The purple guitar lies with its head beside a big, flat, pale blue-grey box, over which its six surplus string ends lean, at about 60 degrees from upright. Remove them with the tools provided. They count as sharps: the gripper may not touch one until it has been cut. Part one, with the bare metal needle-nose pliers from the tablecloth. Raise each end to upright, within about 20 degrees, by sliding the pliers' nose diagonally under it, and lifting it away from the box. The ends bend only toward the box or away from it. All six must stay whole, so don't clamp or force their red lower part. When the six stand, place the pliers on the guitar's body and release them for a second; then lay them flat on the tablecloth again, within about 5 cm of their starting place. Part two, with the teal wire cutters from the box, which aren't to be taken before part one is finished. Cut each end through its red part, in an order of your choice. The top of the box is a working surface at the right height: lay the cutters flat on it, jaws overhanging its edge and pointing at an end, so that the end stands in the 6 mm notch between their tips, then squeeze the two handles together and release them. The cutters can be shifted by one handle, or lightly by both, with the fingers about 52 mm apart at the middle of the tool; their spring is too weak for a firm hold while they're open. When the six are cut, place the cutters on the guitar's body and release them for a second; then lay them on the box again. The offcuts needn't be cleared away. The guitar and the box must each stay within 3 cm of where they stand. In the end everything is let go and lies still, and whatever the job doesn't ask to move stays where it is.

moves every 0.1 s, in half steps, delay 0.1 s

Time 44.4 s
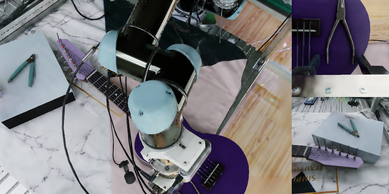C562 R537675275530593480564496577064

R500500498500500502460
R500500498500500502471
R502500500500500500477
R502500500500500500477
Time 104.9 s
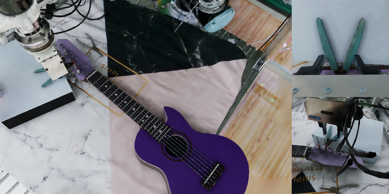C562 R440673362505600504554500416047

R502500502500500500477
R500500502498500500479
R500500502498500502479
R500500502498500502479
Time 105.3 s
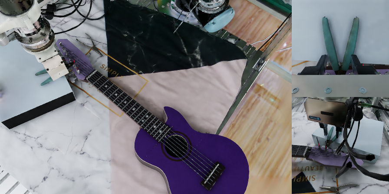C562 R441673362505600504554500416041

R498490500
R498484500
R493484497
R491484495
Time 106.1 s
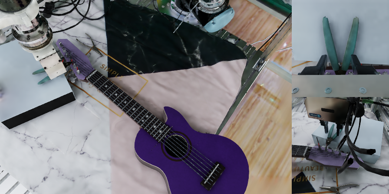C562 R439671361504600503554500416041

R493516481
R495514485
R496512489497498505490
R496508490493496509490
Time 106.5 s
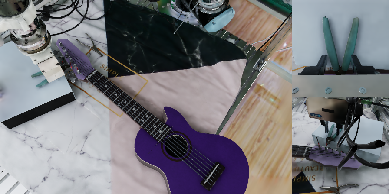C562 R438672359504600503554500416041

R499508494493496509514
R501504496495496507509
R501504496497498505507
R502502498
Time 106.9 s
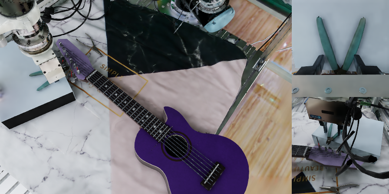C562 R437673359501600501555500417050

hold
hold
R502496498
R502490498
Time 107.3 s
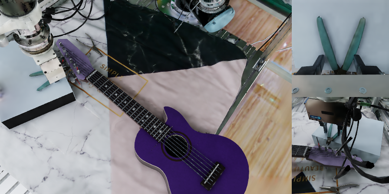C562 R437674359500600500556500417050

R503490495502500498500
R507490493503500493500
R509492490505500493500
R510498488507500491500
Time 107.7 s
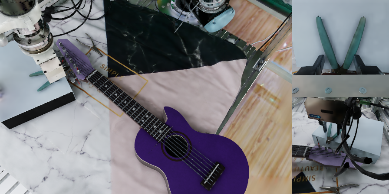C562 R438672358501600500556500417050

R510500488507500491500
R509500490505500493500
R509502490
R509502492
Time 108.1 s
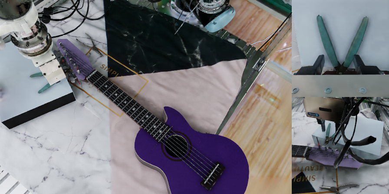C562 R439672357504600503556500417050

R507502493
R507502493
R507502493
R507502493
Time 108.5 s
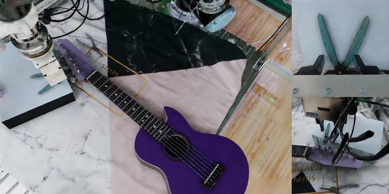C562 R440672356505600503556500417050

R507502493
R507502493
R505502493
R505502495
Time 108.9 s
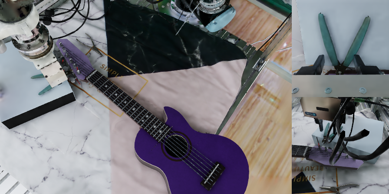C562 R441672356505600503556500417050

R505502495
R507502495
R505502495
R505502495
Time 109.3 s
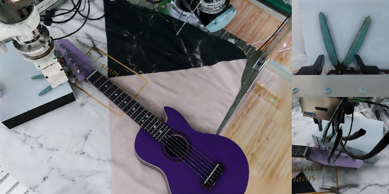C562 R441672355505600503556500417050

R504502497
hold
hold
hold
R500502500500500500518
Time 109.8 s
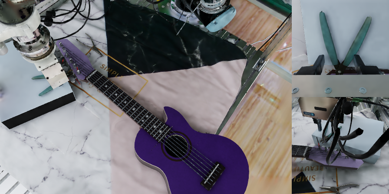C562 R442672355505600503556500417050

R500502500500500500518
R500500500500500500512
hold
hold
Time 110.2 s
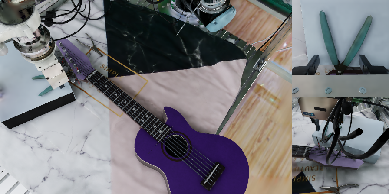C562 R442672354505600503556500417067

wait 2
R494502499498502502500
R489504498497506505500
R487506496495508507500
R485506496495510507500
R483504497495510509500
R486502498495508507500
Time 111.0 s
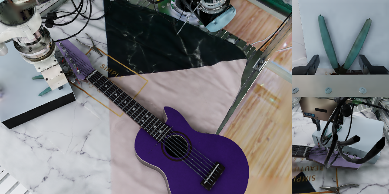C562 R441673354503600502554500416067

R490502500497506505500
R492504501
R496502501498502502484
R498500500500502502484
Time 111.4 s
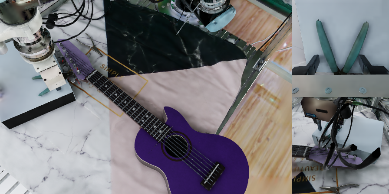C562 R439674354501600500551500414065

R498500500500500502489
hold
hold
hold
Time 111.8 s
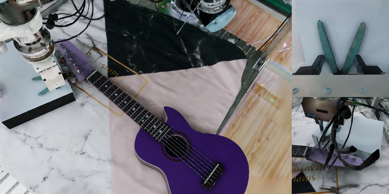C562 R439674354500600500551500414053

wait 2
R500492502
R500486502
R502486502502498498500
R504488501501496496500
R506490499503494495500
R506494499503494493500
R508498499505494493500
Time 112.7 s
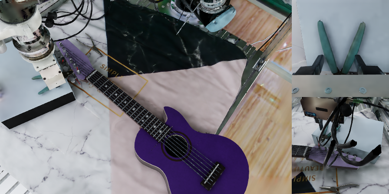C562 R439673354501600501552500415052

R508498499505494493500
R508500499503494493500
R506500499503496495500
hold
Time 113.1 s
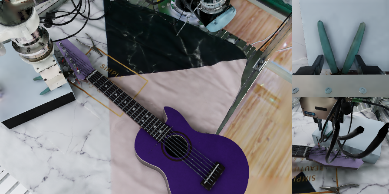C562 R440673354504600503554500416052

hold
hold
hold
hold
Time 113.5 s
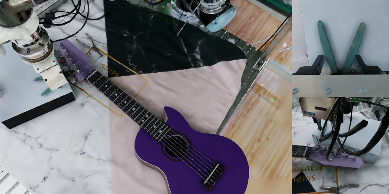C562 R441673353505600504555500416052

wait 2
R501500504
R501500508
R506500509
R510500512
R515498514
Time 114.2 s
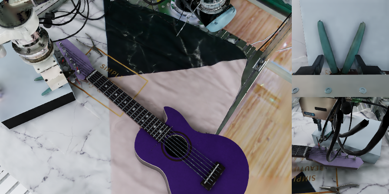C562 R441673354505600504555500417052

R517498515
R514498512
R510500509
R505500505498500500467
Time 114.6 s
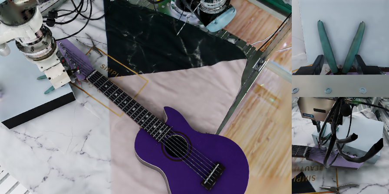C562 R443673355505600504555500417052

R503500504498500500467
R501500504498500500477
R500498502500500500478
R500498502500500500478
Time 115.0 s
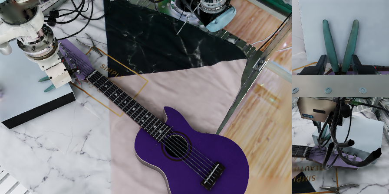C562 R444673356505600504555500417042

hold
R498492500
R496484499
R493484497
R489484494
R486490492
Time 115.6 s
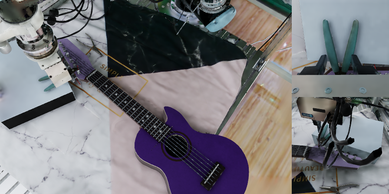C562 R443672356505600504555500417042

R488498490
R488504490
R490506488
R492506487
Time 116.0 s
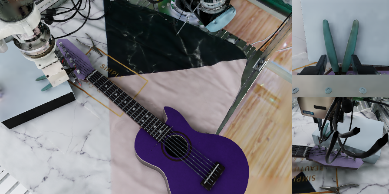C562 R442671355505600503555500417042

R492506489
R494506489
R496506490
R498508490
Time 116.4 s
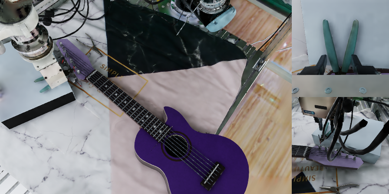C562 R441671354505600503555500417042

R499508492
R499508492
R498508490
R498508490
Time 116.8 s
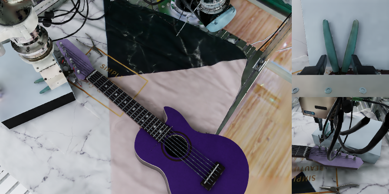C562 R441672354505600504555500417042

R498508490
R498508490
R499508492497496507490
R499506492492494512490
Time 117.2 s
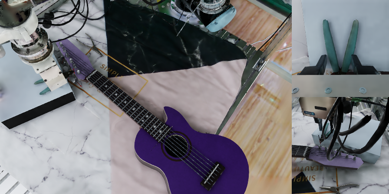C562 R441673353505600503555500417042

R499508494494494511514
R499504496493494509510
R499504496497496505508
R499504496
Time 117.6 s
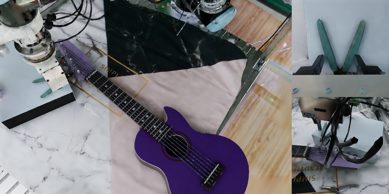C562 R440673353501600501557500418052

R499502496
hold
hold
hold
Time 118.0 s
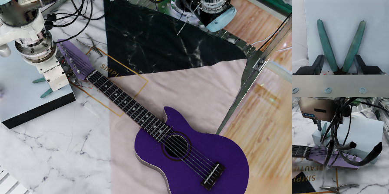C562 R440674352500600501558500418052

hold
hold
hold
hold
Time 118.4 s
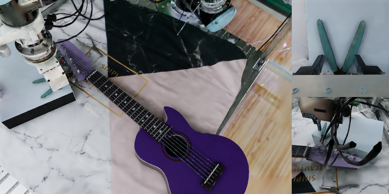C562 R440674352500600501558500418052

hold
hold
hold
hold
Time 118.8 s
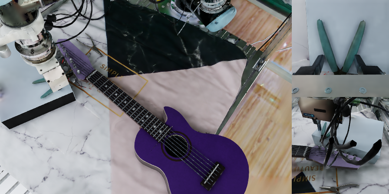C562 R440674352500600501558500418052

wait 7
R502500502
R502502502
R502502502500500500467
R500502502500500500467
R500500500500500500477
